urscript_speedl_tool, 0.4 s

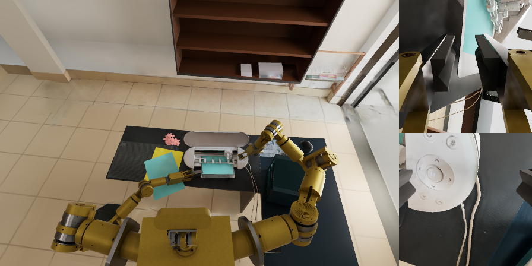R 321 1239 648, -6 98 18, 95 0 31, 91. L 4 1291 557, 88 33 34, 31 -94 12, 20. Camera 1335, 0 83 56, 100 0 0

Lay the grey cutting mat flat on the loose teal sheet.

speedl(in_tool([0.004, -0.048, -0.014, -0.14, 0.13, 0.70]), a=5) # right
rq_move(1) # right
speedl(in_tool([-0.008, 0.004, 0.034, 0.00, 0.00, 0.00]), a=5) # left
rq_move(195) # left
